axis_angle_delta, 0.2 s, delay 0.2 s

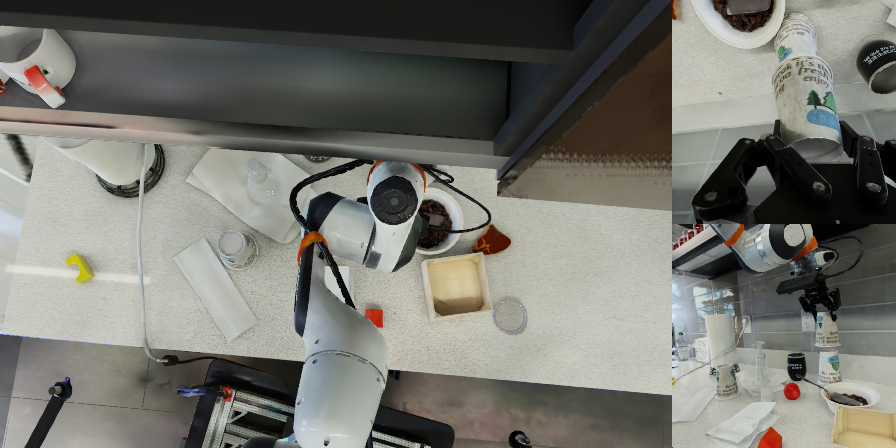R 626 -1 270, 49 0 -87, 0 100 0, 63. Camera 232 20 1462, 19 5 -98, 27 -96 0

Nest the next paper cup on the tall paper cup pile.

position: 0.9 -0.2 -1.6; rotation: -0.20 0.96 -0.21 0.8; gripper: 6.3
